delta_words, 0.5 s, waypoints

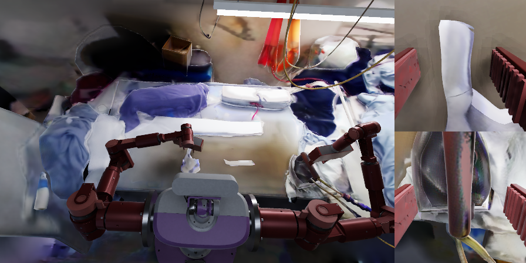R 639 1018 406, 0 100 -1, 98 0 18, 62. L -18 1157 536, 4 100 9, 95 -1 -31, 49. Camera 1179, 2 87 49, 100 -3 0

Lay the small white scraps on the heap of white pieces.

R open 1 L right 1 down 9 away 1 tipaway 0 open 1
